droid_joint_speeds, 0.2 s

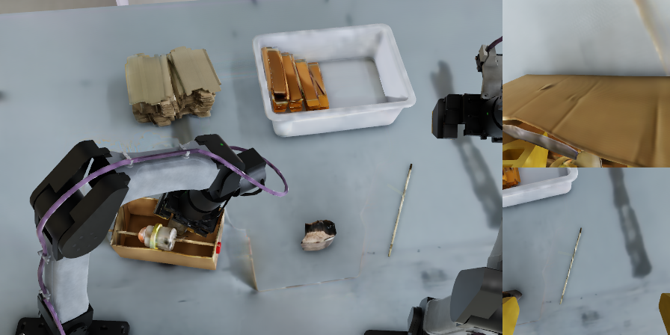R joints -12 78 97 -82 -6 -10, 281 -353 303, 47 1 -88, -1 -100 -1, 93. L joints -51 108 73 -71 -22 -39, 221 137 58, 12 43 -89, -22 -87 -45, 48. Camera -271 -20 1053, 52 2 -85, 4 -100 0

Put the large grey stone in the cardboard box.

[0.00, 0.00, 0.00, 0.00, 0.00, 0.00, 0.00, 0.03, -0.09, 0.41, -0.47, 0.03, 0.04, 0.47]
